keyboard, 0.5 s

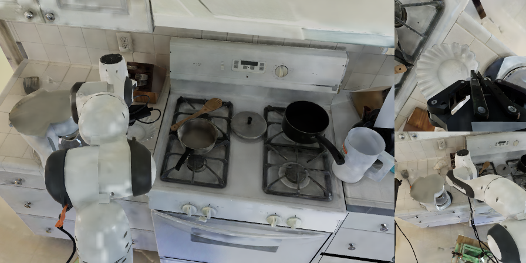R -263 1042 811, -3 100 -3, -88 -4 -47, 3. Camera 1201, 1 79 61, 100 -1 0

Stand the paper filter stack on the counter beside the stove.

> a15 f42 s1 e2 x3
